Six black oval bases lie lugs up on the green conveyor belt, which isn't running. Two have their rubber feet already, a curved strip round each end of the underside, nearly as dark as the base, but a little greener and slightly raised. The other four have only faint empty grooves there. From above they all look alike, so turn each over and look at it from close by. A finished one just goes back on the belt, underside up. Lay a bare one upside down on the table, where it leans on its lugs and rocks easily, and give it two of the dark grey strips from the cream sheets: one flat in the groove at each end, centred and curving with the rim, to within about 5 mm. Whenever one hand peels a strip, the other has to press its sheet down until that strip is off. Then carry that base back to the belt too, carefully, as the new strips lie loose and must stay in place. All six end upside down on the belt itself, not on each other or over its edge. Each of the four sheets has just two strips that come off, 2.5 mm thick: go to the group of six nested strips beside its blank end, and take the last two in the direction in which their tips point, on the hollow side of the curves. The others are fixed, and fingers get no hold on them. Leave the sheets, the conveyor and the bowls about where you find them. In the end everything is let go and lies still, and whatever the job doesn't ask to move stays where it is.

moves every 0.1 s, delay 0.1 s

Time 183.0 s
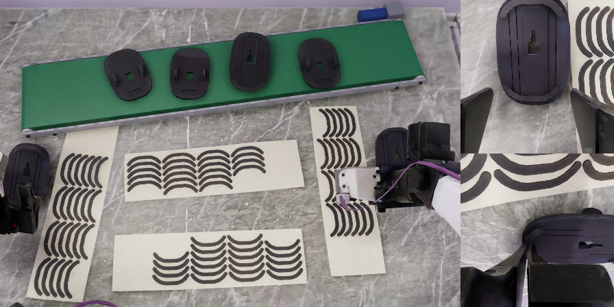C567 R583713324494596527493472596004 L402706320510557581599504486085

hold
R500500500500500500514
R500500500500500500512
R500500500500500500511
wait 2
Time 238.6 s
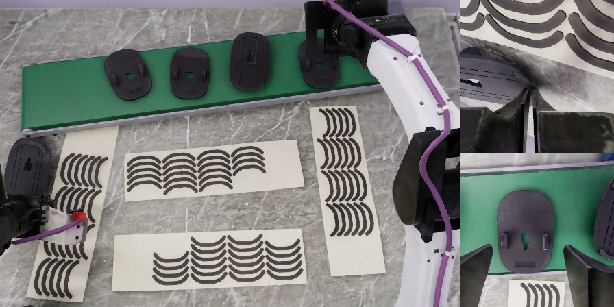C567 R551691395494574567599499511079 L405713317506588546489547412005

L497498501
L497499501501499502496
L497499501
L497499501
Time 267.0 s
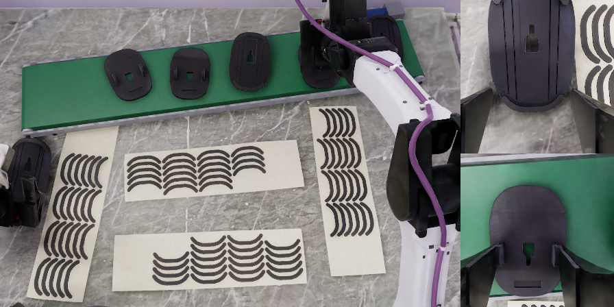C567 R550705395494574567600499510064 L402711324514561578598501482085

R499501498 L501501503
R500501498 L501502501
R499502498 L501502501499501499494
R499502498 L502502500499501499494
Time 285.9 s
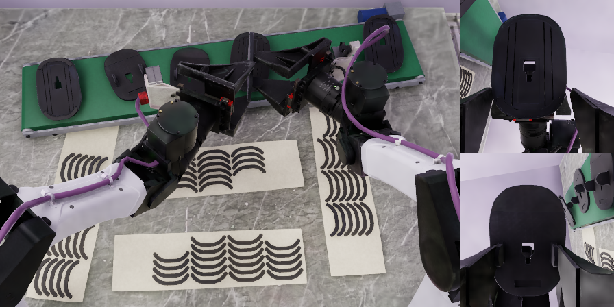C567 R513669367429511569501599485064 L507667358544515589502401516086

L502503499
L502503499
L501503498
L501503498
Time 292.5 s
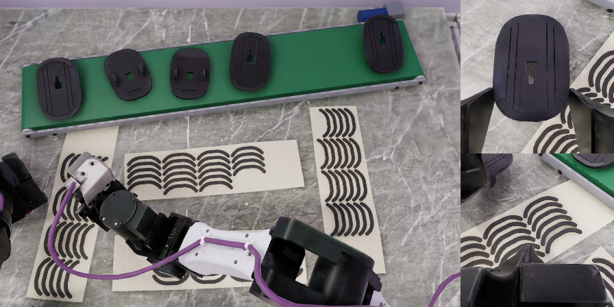C567 R435700319424530558559496580000 L401700317464568564585496552080

R494499501 L494513497499499504490
R494497501 L494510498499499504490
R494494501502501503500 L493508498500499504490
R494492501502501503500 L493505499500499504490
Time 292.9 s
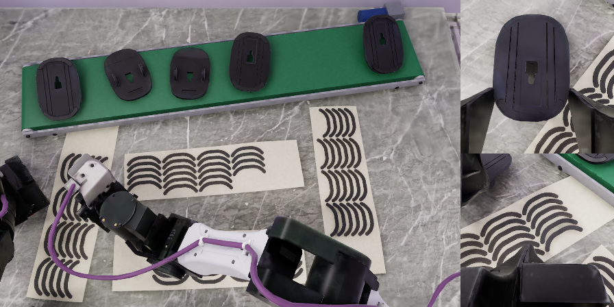C567 R435702319424531558559495580000 L401703317464568564586497552080

R494491501502501503500 L494505498500498504490
R494491501502501503500 L494503498499498503490
R494491501502501503500 L494504497499498503490
R494492501501501503500 L494504496498498503490
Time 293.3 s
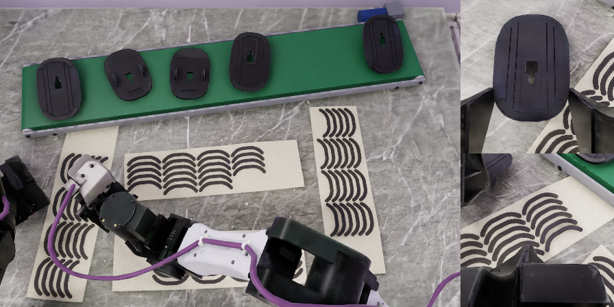C567 R435701319425530558560495580000 L401703317464567564586497552080

R495493502501500503500 L495503497499499503490
R497496502 L495503497499499503490
L496503497
L497501499
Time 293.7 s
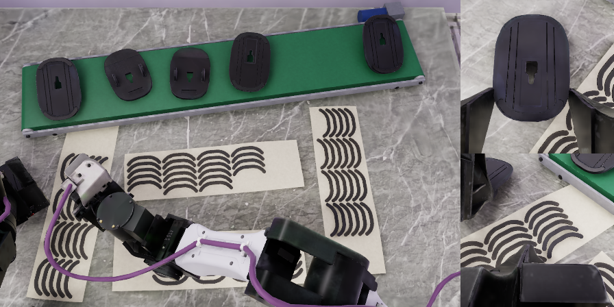C567 R433699319424527559560495580000 L400704316462567564585499552080

hold
hold
hold
hold
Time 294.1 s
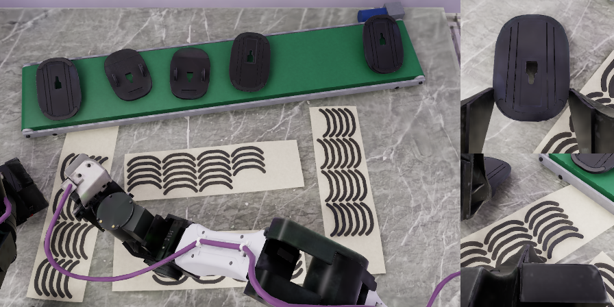C567 R433699319424527559560495580000 L399704316461567563585500553080

hold
L501503499499500499490
L501505498497500499490
L501510497495500499490
L502513496494500498490
L502512496494500498490
L502512495494500498490
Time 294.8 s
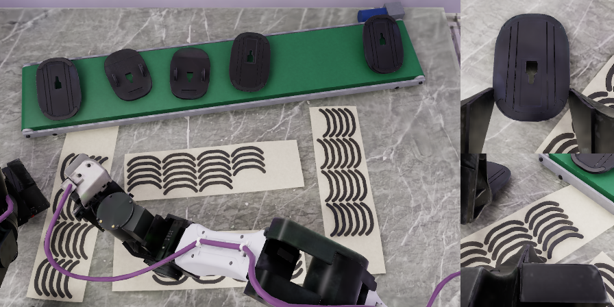C567 R433699319424527559560495580000 L399706316461569561585501553080

L503511493494500498508
L504511492494500498500
L505510491494501497514
L504510490494500497506
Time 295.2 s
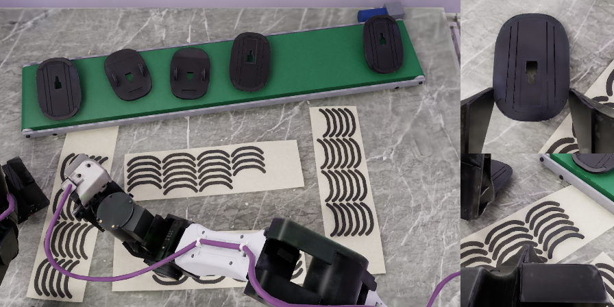C567 R433699319424527558560495580000 L398706317460568561585502553081

L504510490494500497505
L504507493495501497500
L504503495498501498500
L503498499501501498500
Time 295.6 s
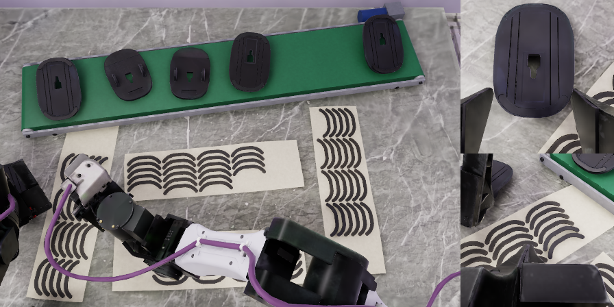C567 R433699319423527558559495580000 L399708315461571558585504553085

L502487504506500499500
L501478507511500500500
L501466509515500501500
L500457511517500502500
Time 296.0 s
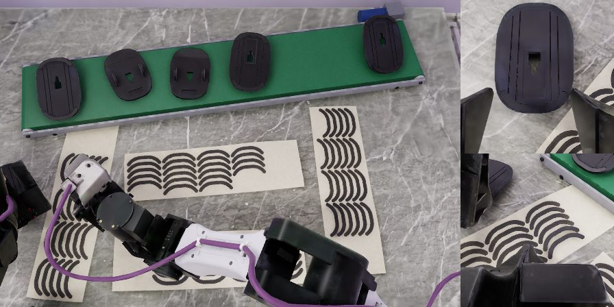C567 R433699319423527558559495580000 L399706315461569561585502553085

L501451510514501501500
L501445510512500501500
L504445511507502500500
L508450511502504499500
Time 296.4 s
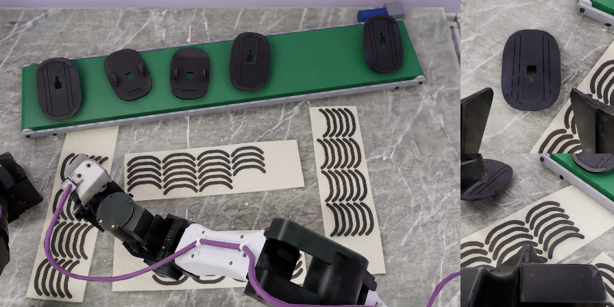C567 R433699319423527558559495580000 L398693317459560569585497553085

L516470511493508497500
L523486512487511496500
L529501513481514495500
L532508513479515494500
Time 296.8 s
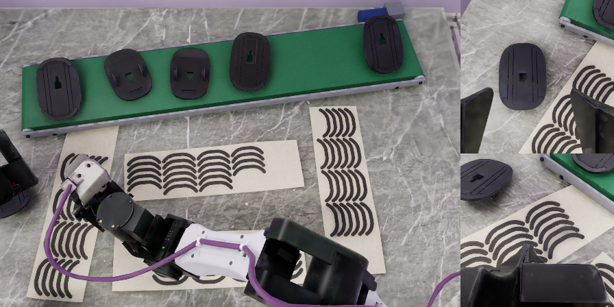C567 R433699319423527558559495580000 L401683321463562569587498549085

L533508513479516494460
L532506514480516494460
L533506515479517494460
L533506514479517494466
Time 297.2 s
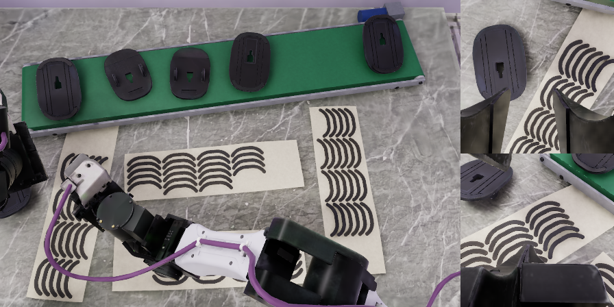C567 R433699319423527558559495580000 L411689325476581553594504535045

L534507514478517494472
L534507512478517494486
L533507511478518494500
L533507509477518494500
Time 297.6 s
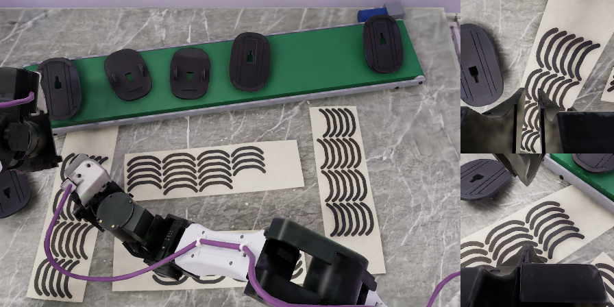C567 R433699319423527558559495580000 L419693331486593535598507520014

L533507508477518494500
L533507507477517494500
L525504501482513495500
L521504497485511495500
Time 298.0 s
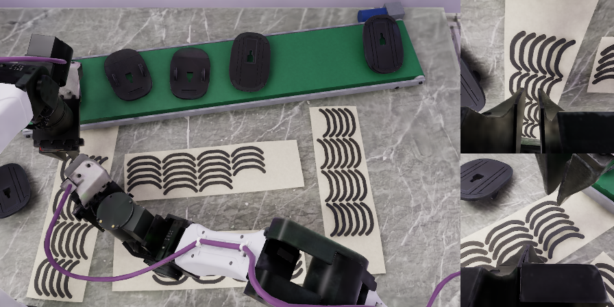C567 R433699319424528558559495580000 L428698336494599516600506504014

L517504495487510495500
L517504499488509496500
L516506500491508496500
L513506497493507497500
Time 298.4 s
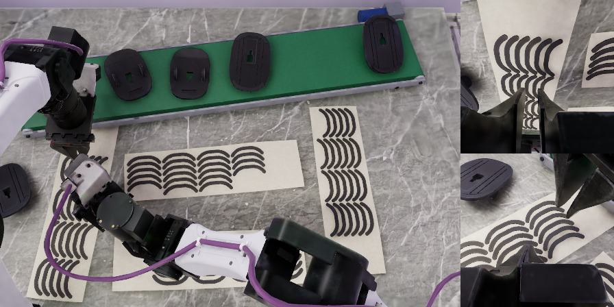C567 R433699319424528558559495580000 L432701337497600504600503496014

L510503496495505497500
L509502499496505497500
L509501499497504497500
L509502500498504497500
